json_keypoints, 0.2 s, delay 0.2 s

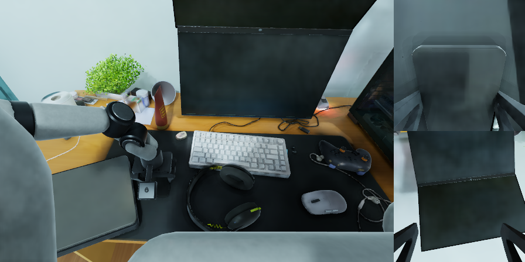R 243 -249 421, 92 14 -36, -10 99 13, 89. L 387 178 12, 1 0 -100, -3 100 0, 73. Base. Camera 64 59 533, 72 0 -70, 0 -100 0
{"right": {"points": [132.9, -266.4, 464.5, 248.8, -303.4, 413.7, 238.0, -195.5, 428.1]}, "left": {"points": [386.3, 178.7, 131.6, 385.7, 224.9, 11.4, 388.3, 131.5, 11.8]}, "base": [0.0, 0.0, 0.000]}

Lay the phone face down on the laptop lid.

{"right": {"points": [132.9, -266.4, 464.5, 248.8, -303.4, 413.7, 238.0, -195.6, 428.1]}, "left": {"points": [385.5, 163.9, 132.0, 385.4, 193.3, 12.1, 387.4, 135.4, 11.9]}}
